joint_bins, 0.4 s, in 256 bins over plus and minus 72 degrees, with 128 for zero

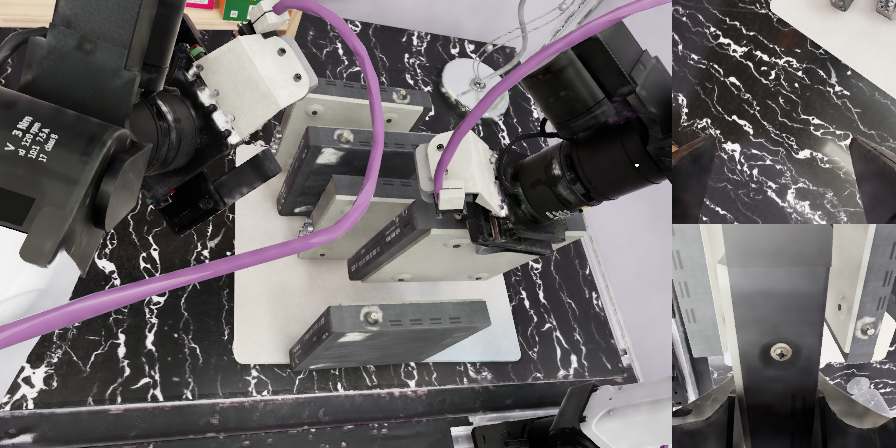R joints 43 90 106 -90 -7 -45, 205 -113 279, 12 28 -95, 99 -2 12, 33. L joints -21 68 76 -51 16 37, 288 173 284, 57 -50 -65, -80 -52 -30, 86. Camera 5 202 697, 42 -33 -85, -14 -94 29

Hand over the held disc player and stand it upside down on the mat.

128 138 126 128 128 129 0 128 128 128 128 127 128 255
